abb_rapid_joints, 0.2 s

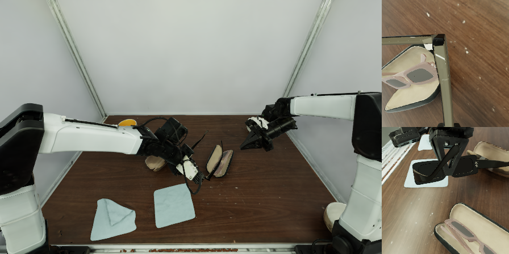R joints 10 112 83 -70 -62 -99, 308 -194 157, -23 85 -48, 97 25 -2, 0. L joints -51 111 74 -17 18 90, 262 -11 94, 11 -63 -77, -50 63 -59, 4. Camera -87 6 580, 77 0 -63, -1 -100 0
T_ROB_R: MoveAbsJ [10.5,112.3,83.2,-70.1,-61.6,-99.5], vmax, fine, tool0;
T_ROB_R: g_MoveTo 0.0;
T_ROB_L: MoveAbsJ [-51.5,110.6,74.0,-17.0,17.7,89.9], vmax, fine, tool0;
T_ROB_L: g_MoveTo 3.9;

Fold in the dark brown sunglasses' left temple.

T_ROB_R: MoveAbsJ [12.5,114.2,86.2,-67.4,-61.8,-95.2], vmax, fine, tool0;
T_ROB_R: g_MoveTo 0.5;
T_ROB_L: MoveAbsJ [-52.5,111.7,76.0,-10.7,17.0,94.5], vmax, fine, tool0;
T_ROB_L: g_MoveTo 0.0;
